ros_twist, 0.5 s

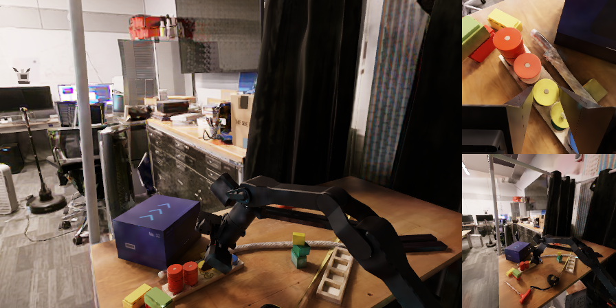R 563 82 48, 41 40 -82, 70 -72 0, 33. Camera 51 462 506, 71 -65 -27, -68 -73 -2

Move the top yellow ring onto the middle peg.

twist: {linear: {x: 0.001, y: -0.001, z: -0.015}, angular: {x: 0.00, y: 0.00, z: 0.00}}
gripper: {position: 0.027}
